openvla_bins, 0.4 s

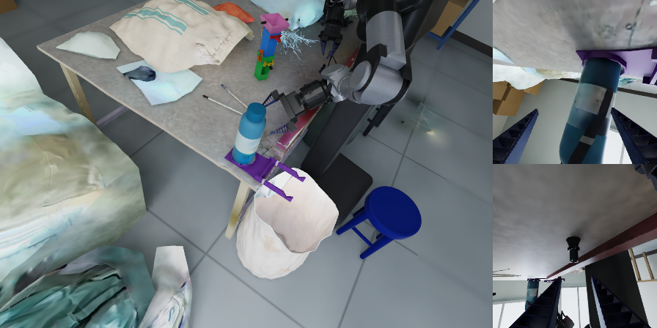R 434 -587 1463, -19 97 17, 98 18 5, 43. L 75 -163 1031, -85 46 26, 43 89 -15, 101. Camera 868, 17 -56 -81

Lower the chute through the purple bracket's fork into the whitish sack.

128 128 128 128 128 128 104 105 93 137 156 147 101 252
